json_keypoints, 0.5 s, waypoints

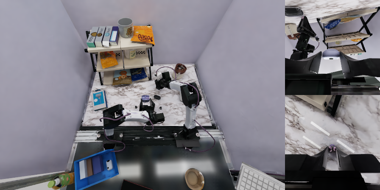R 473 -113 21, 54 43 -72, 62 -79 0, 28. L 236 19 165, 91 17 -38, -12 98 15, 63. Camera -166 47 964, 49 0 -87, -1 -100 0
{"right": {"points": [407.3, -164.8, 107.5, 457.6, -94.5, 20.8, 487.4, -132.4, 20.9]}, "left": {"points": [127.2, -0.9, 210.8, 231.4, 59.9, 171.3, 241.3, -21.4, 159.3]}}

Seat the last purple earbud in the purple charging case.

{"right": {"points": [375.4, -188.1, 131.6, 428.6, -120.8, 44.9, 454.5, -155.5, 44.8]}, "left": {"points": [127.1, -0.9, 210.8, 233.8, 39.9, 168.5, 238.9, -1.4, 162.4]}}
